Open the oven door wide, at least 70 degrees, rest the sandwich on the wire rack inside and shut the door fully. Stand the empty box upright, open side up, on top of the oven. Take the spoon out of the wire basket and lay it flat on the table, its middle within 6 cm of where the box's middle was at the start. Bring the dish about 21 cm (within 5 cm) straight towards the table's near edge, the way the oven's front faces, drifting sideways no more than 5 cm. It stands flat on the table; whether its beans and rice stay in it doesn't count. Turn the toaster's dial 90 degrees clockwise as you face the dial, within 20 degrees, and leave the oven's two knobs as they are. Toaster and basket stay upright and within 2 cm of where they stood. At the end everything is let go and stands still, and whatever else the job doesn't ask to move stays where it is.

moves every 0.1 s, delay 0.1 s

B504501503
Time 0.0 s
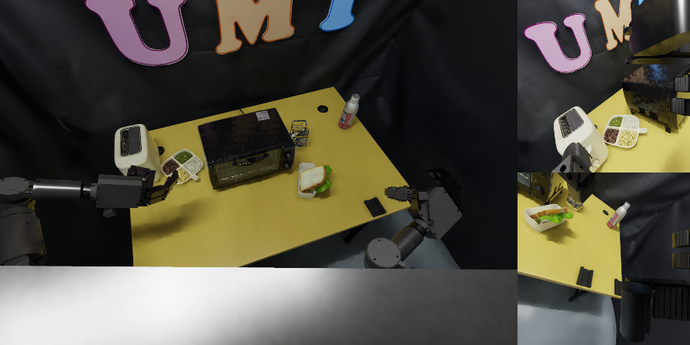C557 R613664338484570570401493485124e604628235 L404664354469544584595507532129e386623262 E500558

R500498501 L501501499 B508502510
R500498501 L501501499 B512504516
B515505518
B516506521
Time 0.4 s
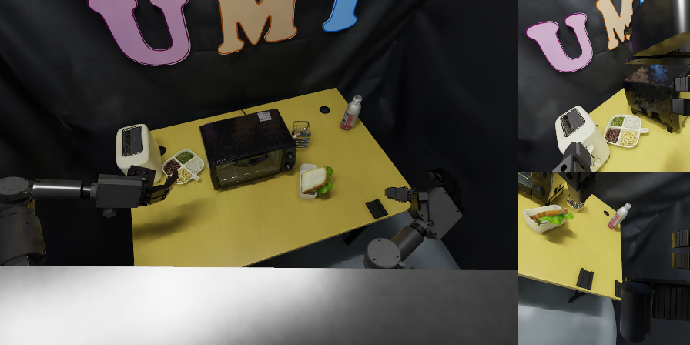C557 R612665339484570570401493484124e604628236 L403664354468544584594507532128e386623262 E500558

B517506521
B517506522
B517505522
B516505522
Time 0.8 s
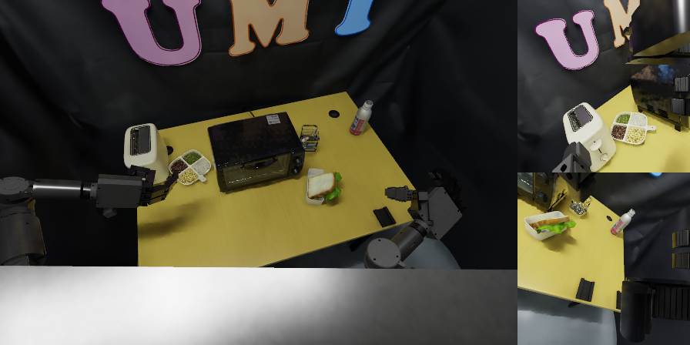C557 R616665341483570570402493484124e609628238 L407665354467544584594507533128e391624263 E500558

B516506522
B516506521
B516506521
B516506521
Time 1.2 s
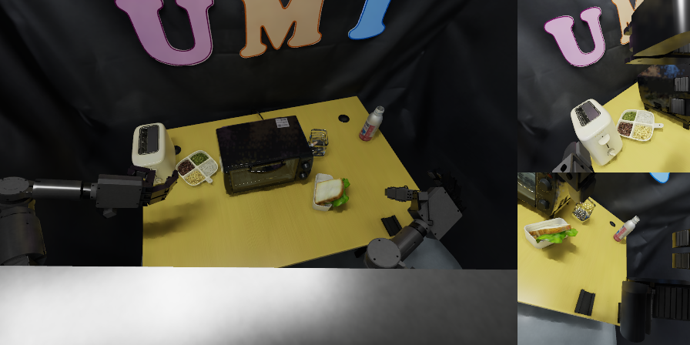C558 R613666337483570570402493483124e606630234 L403666349467544583594507534128e388625257 E500558

B516506522
B517506522
B517506522
B517505522
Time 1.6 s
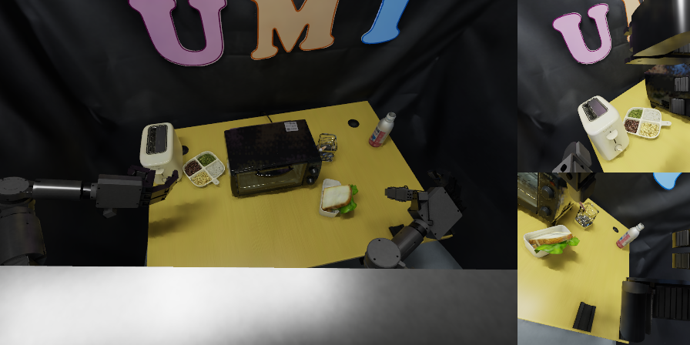C558 R614661335483570570402493484124e607625233 L405661350468544584594507533128e388620258 E500558

B517505522
B516505522
B516506522
B516506522
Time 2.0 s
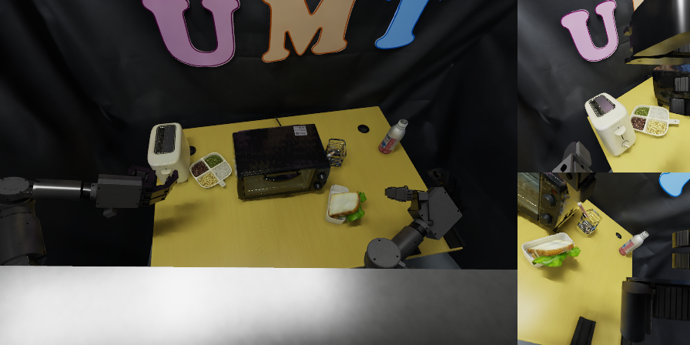C558 R612669340484570570401493485124e603632237 L403669357469544584595507531128e385628265 E500558

B516506521
B516506521
B517506522
B517505522
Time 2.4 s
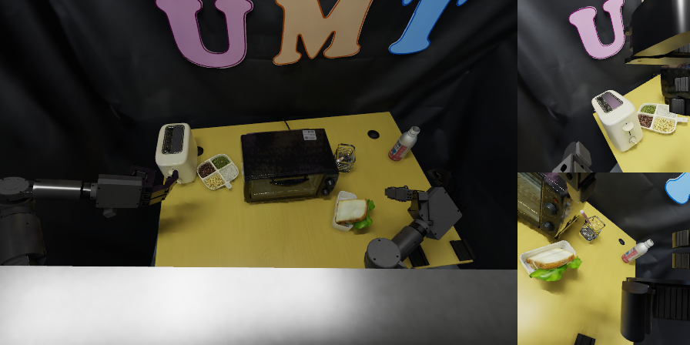C558 R614667342484570570401493485124e606630239 L405667358468544584595507532128e388625266 E500558

B517505522
B517505522
B516506522
B516506522
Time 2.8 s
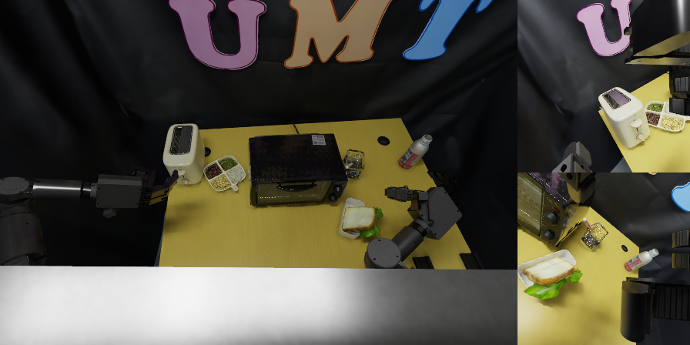C558 R615666339483570570402493483124e608630236 L405667351467544583594507534128e390625259 E500558

B516506521
B516506521
B517505521
B513504516
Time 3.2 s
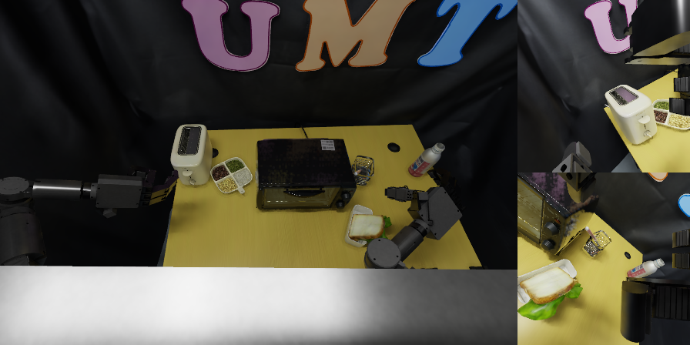C558 R609663339483570570402493483124e602627236 L400663352467544583594507533128e384622260 E500558

B509503511
B505501506
hold
hold
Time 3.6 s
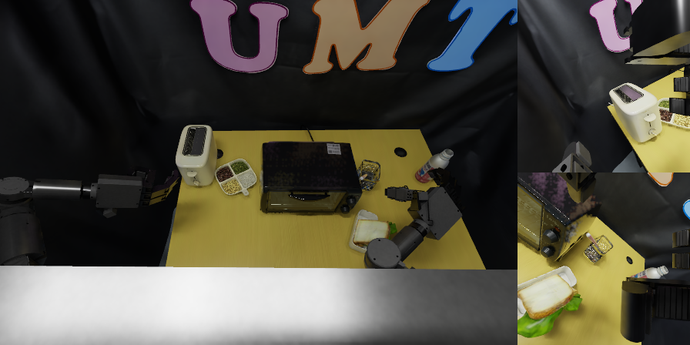C558 R613667334484570570402493484124e606630231 L404667349468544584594507532128e387625257 E500558

hold
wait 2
R493502500499497499500e499500498
R472509502495490496500e495501494
R445518501490481493500e489501490
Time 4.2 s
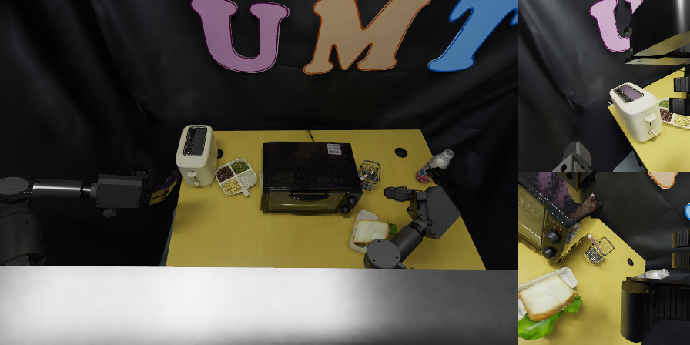C558 R610668335482571568402494480124e605630230 L404667349468544584594507532128e387625257 E500558

R423523497487474490500e485501485
R409525490486470487500e482500483
R403524481487468486500e481499482
R405521474490469486500e482498482
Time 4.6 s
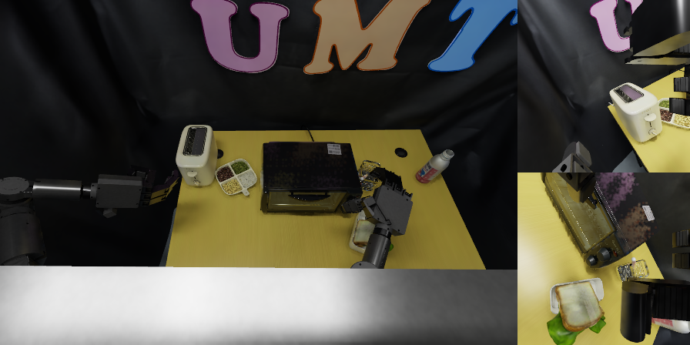C558 R576678332473586543418502443124e599630225 L404667349468544584594507532128e387625257 E500558

R416516472493472487500e484498485
R436510475495478490500e488498488
R462505483497487494500e493498492
R486502494499495498500e497499497
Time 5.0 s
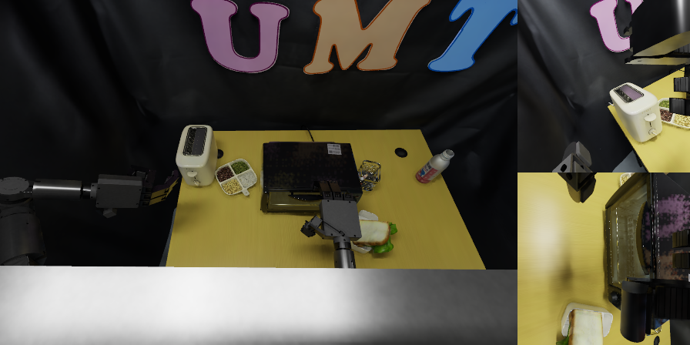C558 R543684322476594523446507416124e593630219 L404667349468544584594507532128e387625257 E500558

R498501499
hold
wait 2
R499505503
R499510505500501500500
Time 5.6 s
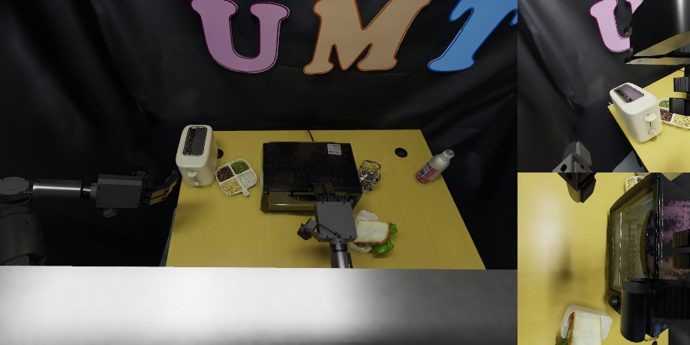C558 R541685321477595522448507415124e592630219 L404667349468544584594507532128e387625257 E500558

R499511507
R499511507
R500511505500501500500
R500511504
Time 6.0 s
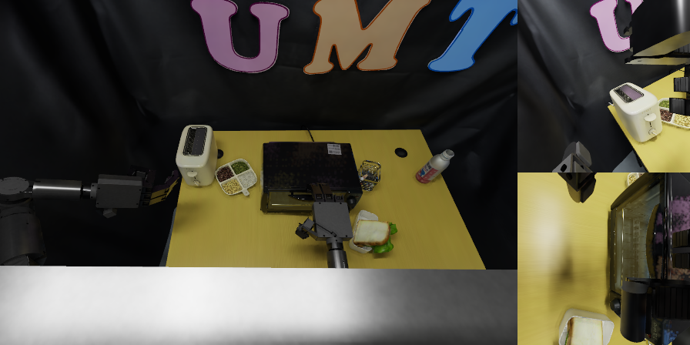C558 R541690323477595522447507415124e590630223 L404667349468544584594507532128e387625257 E500558

R500510502
R500510501
R500509498
R500508495
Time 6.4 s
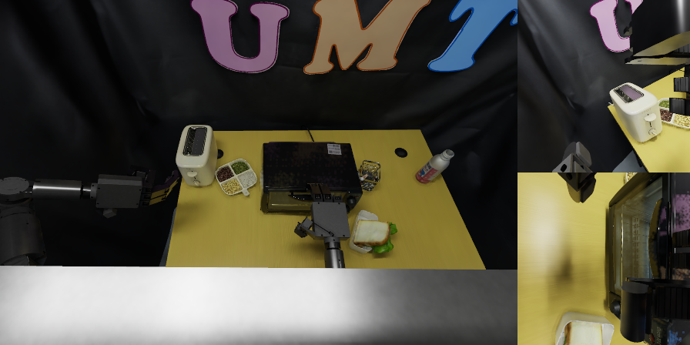C558 R541692325477594524446508416123e587630227 L404667349468544584594507532128e387625257 E500558

R500507491
R500506488
R500505486
R500504486 B501501506
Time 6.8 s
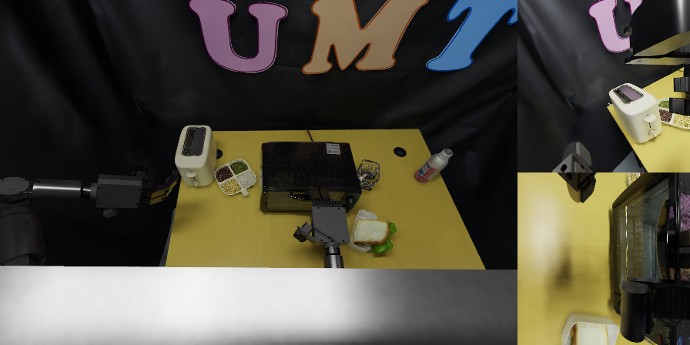C558 R540694321476594524446508416124e587630226 L405667349468544584594507532128e387625257 E500558

R501503487 B501501508
R501504487 B501501507
R501505486
R500505487
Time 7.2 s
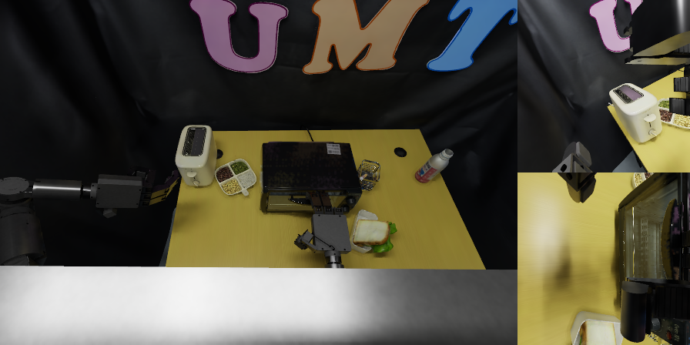C558 R540695316477594524446508416124e587630223 L404667349468544584594507532128e387625257 E500558

R500503492
R500503492
R500505490
R500505491
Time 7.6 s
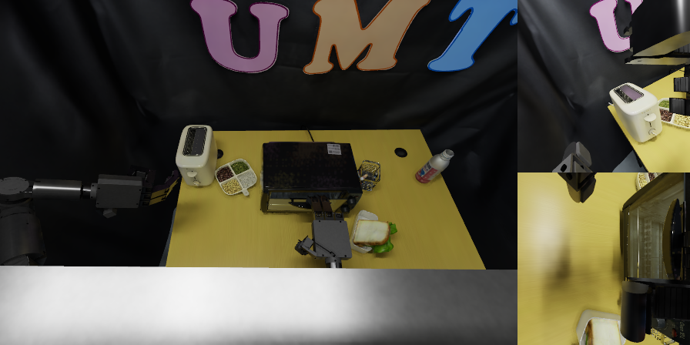C558 R541696312477594524446508416124e587630221 L404667349468544584594507532128e387625257 E500558

R500503492
R499502492
R500502492
R500496496
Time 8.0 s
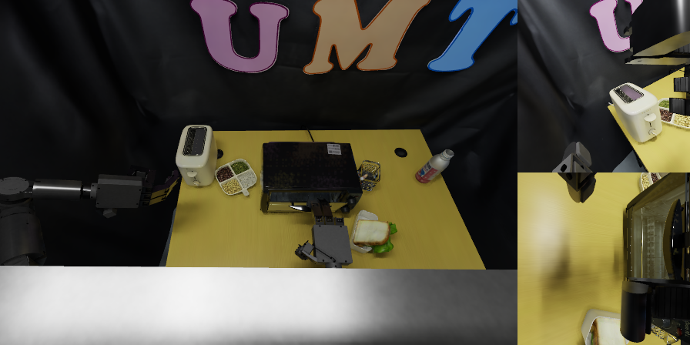C558 R541697309477594524446508416124e587629220 L404667349468544584594507532128e387625257 E500558

R500489500
R500487501
R500488501
R500493501
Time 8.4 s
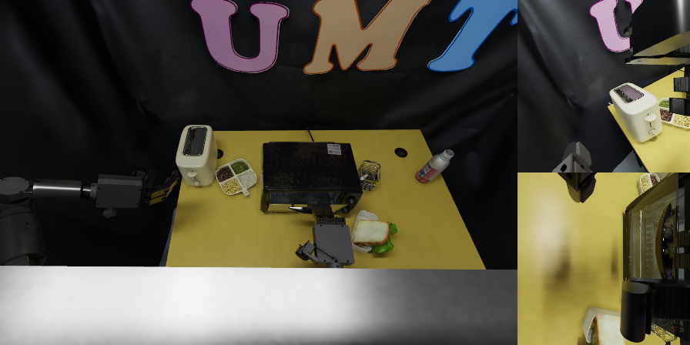C558 R541693309477595523446507416124e589629216 L404667349468544584594507532128e387625257 E500558

hold
hold
hold
R500499505
R500498511
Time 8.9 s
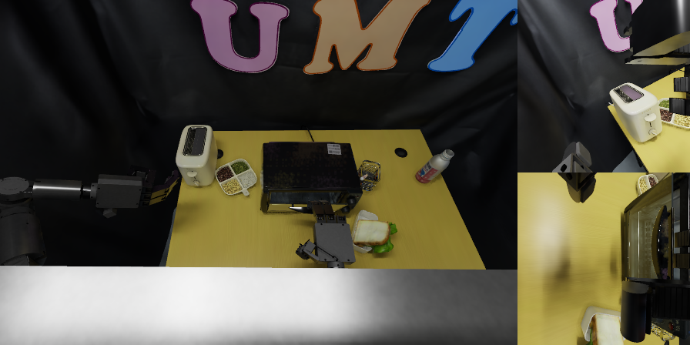C558 R540692309477595522446507416124e590629215 L404667349468544584594507532128e387625257 E500558

R500498514
R500498514
R500500513
R501503512
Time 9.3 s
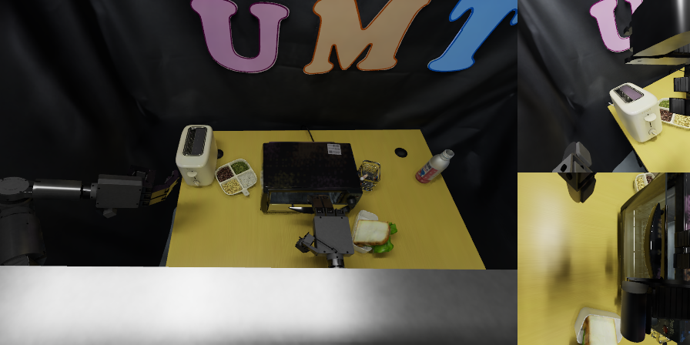C558 R541691314477595522446507416124e590629218 L404667349468544584594507532128e387625257 E500558

R500508507
R500512503
R500512500
R500512499
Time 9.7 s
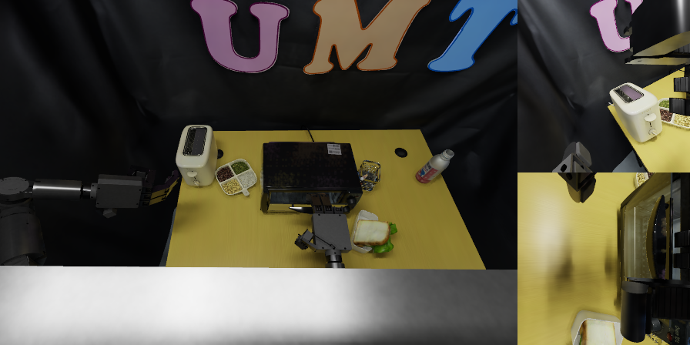C558 R541696317477595522446506416124e588630223 L404667349468544584594507532128e387625257 E500558

R500509494
R500506489499500499500
R500505487
R500505487498500500500
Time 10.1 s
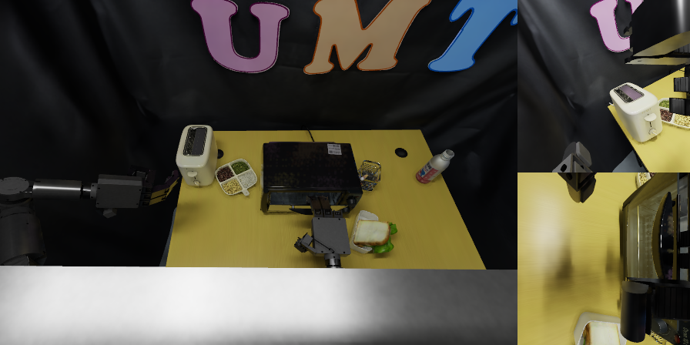C558 R541698314477595523446507416124e586630224 L404667349468544584594507532128e387625257 E500558

R499505486
R499506486498500500500
R500506486497500500500
R500507486
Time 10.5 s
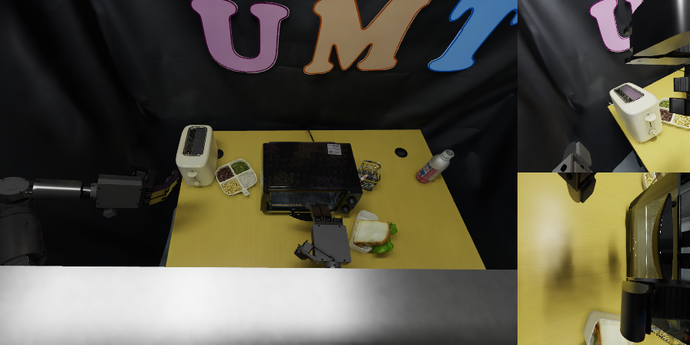C558 R540699309477595521446505416124e586629221 L404667349468544584594507532128e387625257 E500558

R500508487497500500500
R500508487497500500500
R499509486497500500500
R499510487496500500500
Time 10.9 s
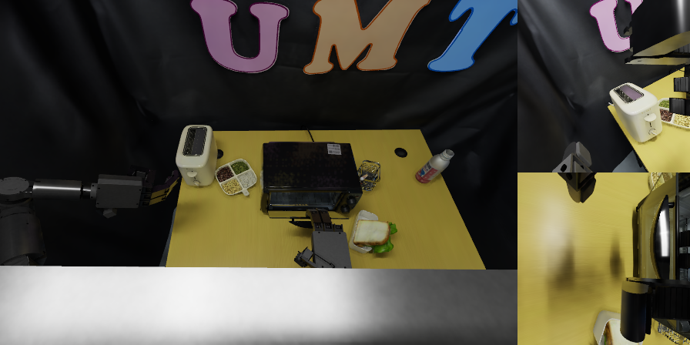C558 R540702304477596518445503416124e586629218 L404667349468544584594507532128e387625257 E500558

R500510488497500500500
R500509489498500500500
R500508489498500500500
R500509489497500500500
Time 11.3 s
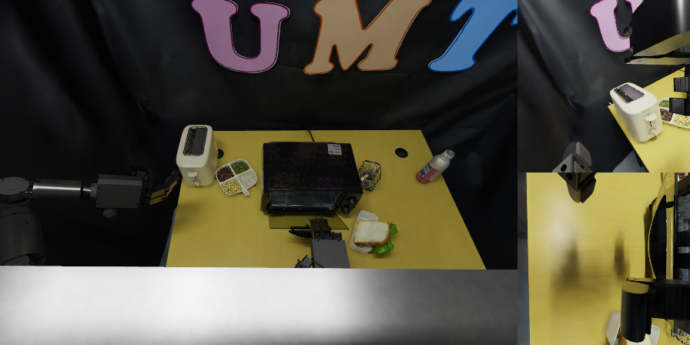C558 R540706298477596514446499416124e586629217 L404667349468544584594507532128e387625257 E500558

R500510490
R500510490498500500500
R500510491497500500500
R500510491
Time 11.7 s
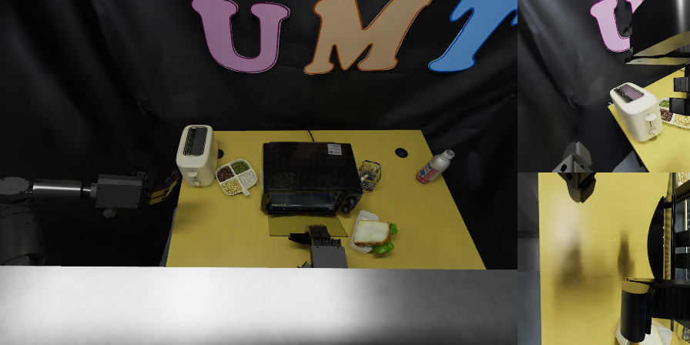C558 R540710294477597510446496416124e584628217 L404667349468544584594507532128e387625257 E500558

R500511491498500500500
R500511492497500500500
R500511493497500500500
R500511493497500500500
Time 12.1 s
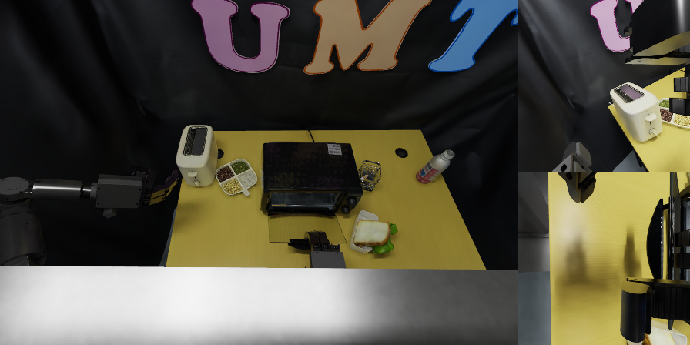C558 R540715290477597506446493416124e582628219 L404667349468544584594507532128e387625257 E500558

R500512494
R500512494498500500500
R500511496497500499500e489498514
R500513495
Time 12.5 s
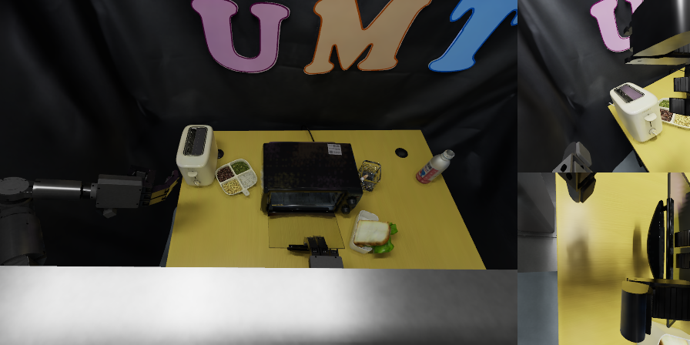C558 R540720288477597503446490417124e579628224 L404667349468544584594507532128e387626257 E500558

R500513496498500500500
R500515497497500501500e487501517 Le500505500
R500512498497500500500e491502512
R499510499
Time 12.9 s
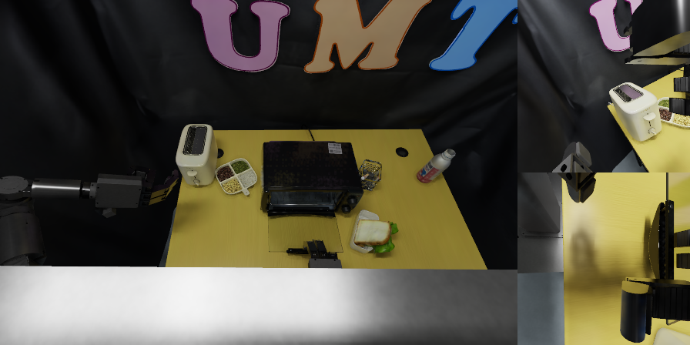C558 R541724290477597498447486416124e578627232 L405666351467544583594507533128e389625259 E500558

R500501499499500500491
R501491501499500500491
R502488498500500501496
R502488499500500501494
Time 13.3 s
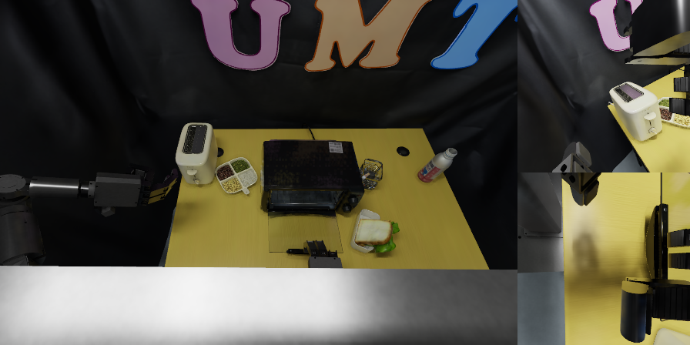C558 R541720290477597497447485417110e584627224 L405664351467544583594507533128e389625259 E500558

R501488500500500500494
R501488500500500500493
R501488500500500501493
R501488501500500501494
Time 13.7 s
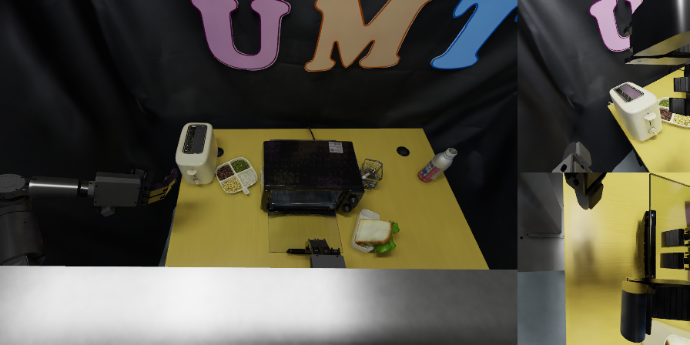C558 R542715290477597498447485417096e589627217 L405664351467544583594507533128e389625259 E500558

R502488501499500500493
R502488500499500500493
R500493499
hold
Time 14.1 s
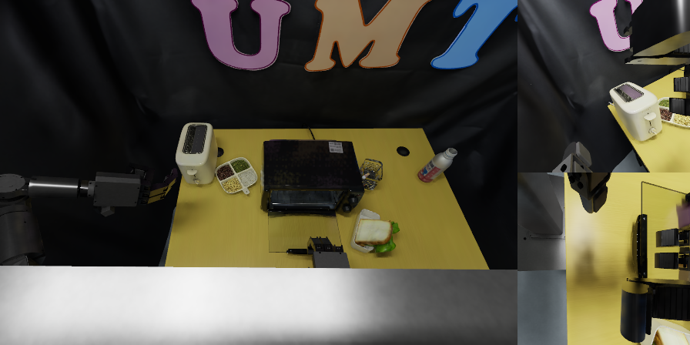C558 R543709291477597497447484417082e592626212 L405664351467544583594507533128e389625259 E500558

hold
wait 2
R507501505501501499500e501501502
R525500517501506496500e503503506
R547497531500513493500e506504511
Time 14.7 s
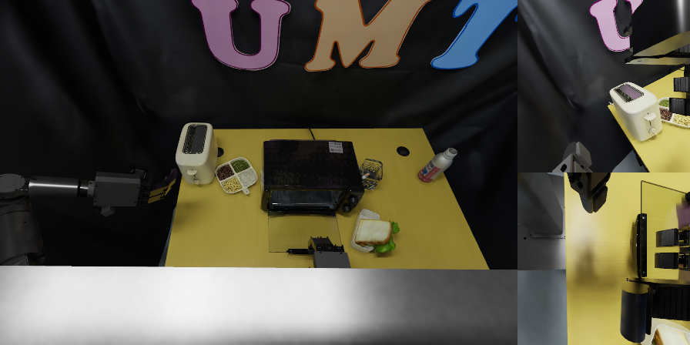C558 R545709292478598497445485418083e593626212 L405664351467544583594507533128e389625259 E500558

R567492541500519491500e508506516
R581488544499524490500e509506520
R587483541498527490500e510506524
R587478536496527492500e512505525
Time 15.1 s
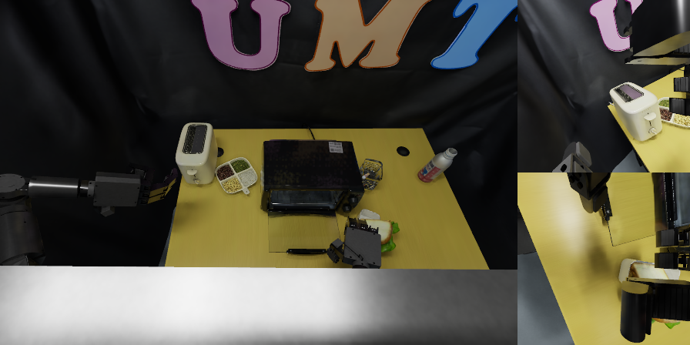C558 R576705309493600500421495439082e596628219 L405664351467544583594507533128e389625259 E500558

R582475528494526495500e513504526
R572473521493525499500e513503526
R559473515493522502500e511502526
R545474511494518504500e510501524
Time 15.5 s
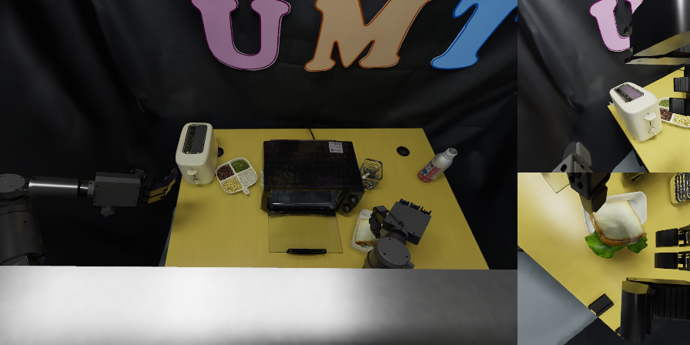C558 R610694321499600491404497473082e602629230 L405664351467544583594507533128e389625259 E500558

R532475508494514505500e509500522
R521478506495510506500e508499518
R513484505497507506500e506499513
R507491504498503503500e503500508
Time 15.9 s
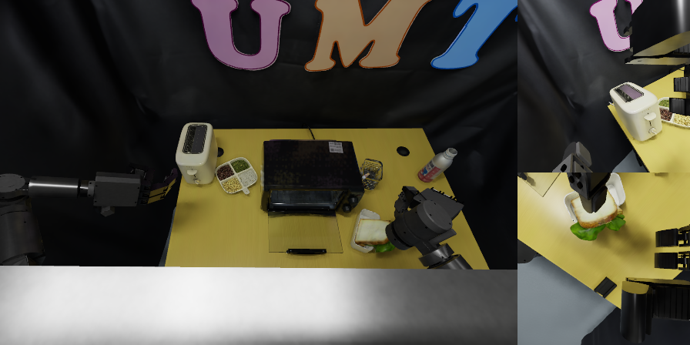C558 R623684324490598483401488493082e605629238 L405664351467544583594507533128e389625259 E500558

R502497502e501500503
hold
hold
hold
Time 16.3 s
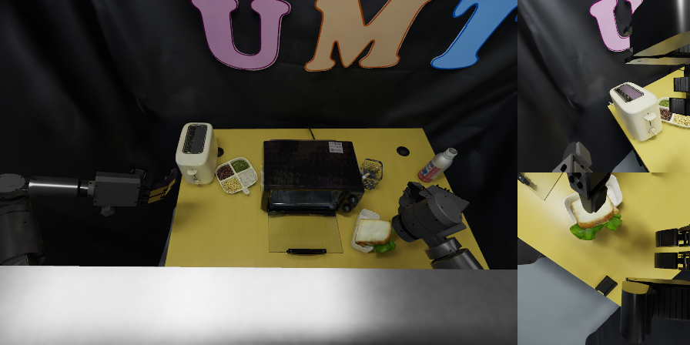C558 R625682325488598482401487494082e606629240 L405664351467544583594507533128e389625259 E500558

hold
R502507498499502503500e499500501
R505521495497508510500e497500504
R505535491496514518500e493499509
R498543488496518524500e491498510
R489540489498521526500e490498511
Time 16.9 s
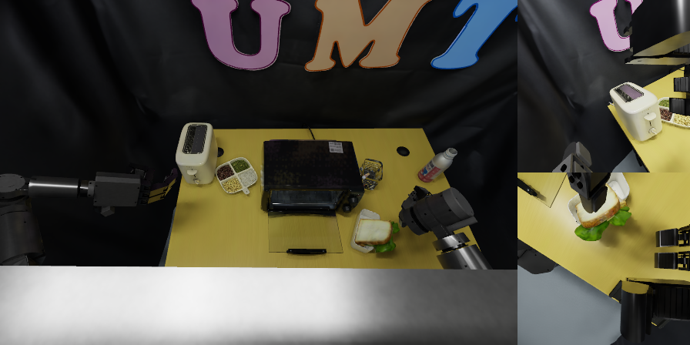C558 R627693321467592481406468511082e604629242 L405664351467544583594507533128e389625259 E500558

R485531493500519524500e490498510
R487518497501512516500e493499506
R493506500501505506500e498500502
hold
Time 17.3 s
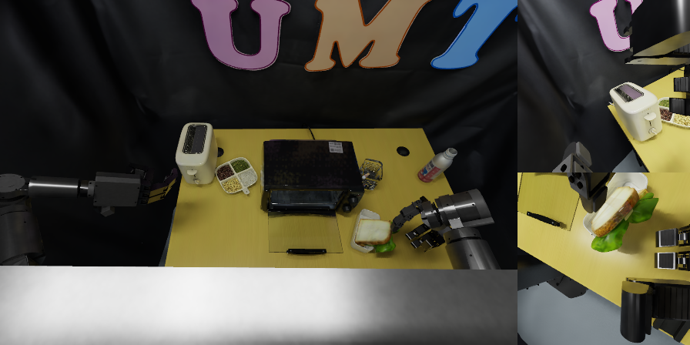C558 R622704318439579492423444531082e601628246 L405664351467544583594507533128e389625259 E500558

hold
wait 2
R498506499
R495511499500499500500
R494512500
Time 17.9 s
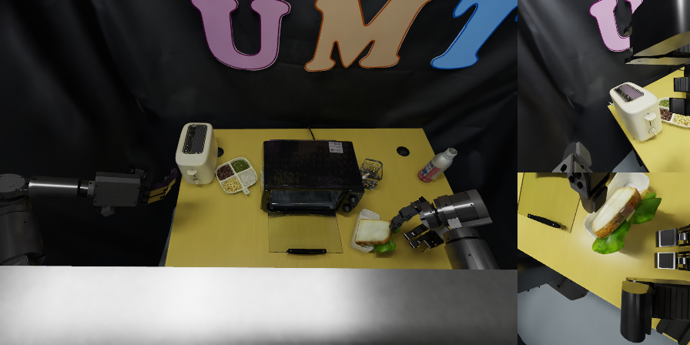C558 R621705318438578492424443531082e601628246 L405664351467544583594507533128e389625259 E500558

R494511500
R495511499499499500500
R495512499
R494512499500499500495
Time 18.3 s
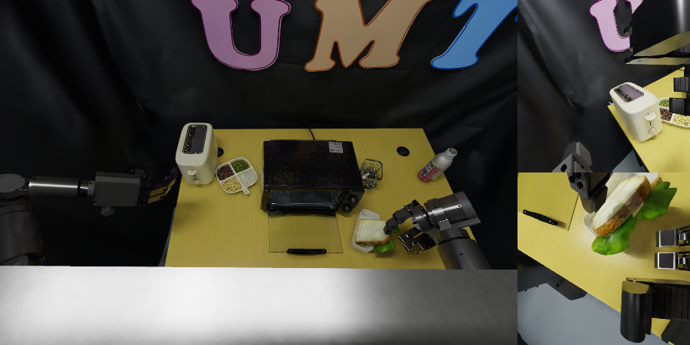C558 R618710318438578491424443531082e600628247 L405664351467544583594507533128e389625259 E500558

R494511499500499500495
R494511499
R493510500
R493510499
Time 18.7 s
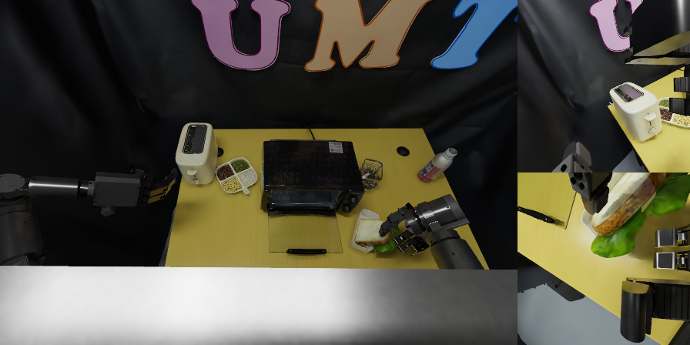C558 R616715317438578490424443530078e599627248 L405664351467544583594507533128e389625259 E500558

R493510499
R493509499
R493509499
R496505500500499500460
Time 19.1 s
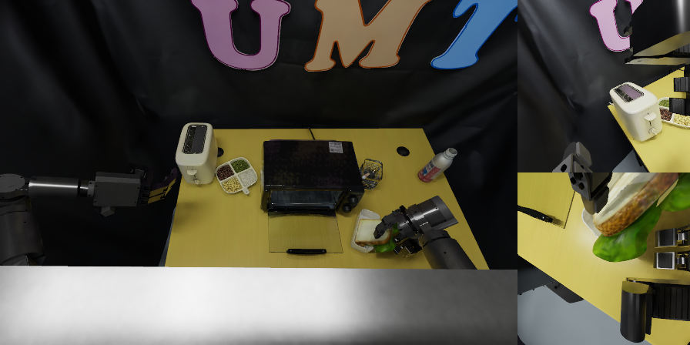C558 R613719317438578490424443530078e597627249 L405664351467544583594507533128e389625259 E500558

R499502500500499500460
R500501500500500500469
R500500500500500500463
R500500500500500500489
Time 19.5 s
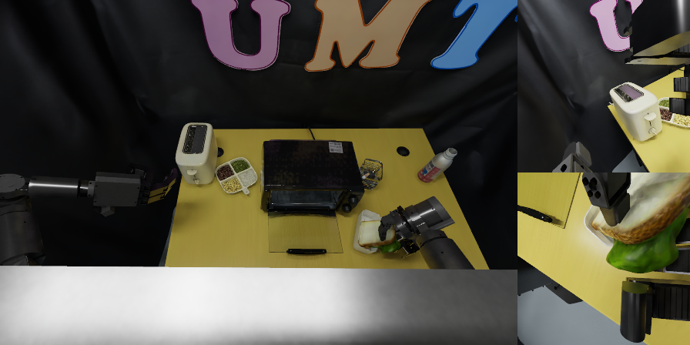C558 R612720317438578490424443529011e597627249 L405663351467544583594507533128e389625259 E500558

hold
hold
hold
R502495499
R503490499
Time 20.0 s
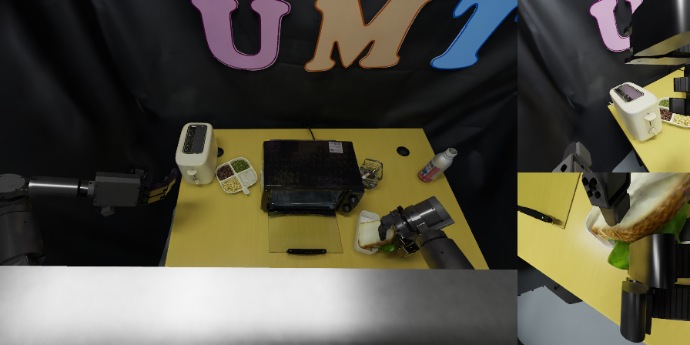C558 R612719317438578490423443529001e597627249 L405663351467544583594507533128e389625259 E500558

R504488499
R504488498
R503488498
R503488499
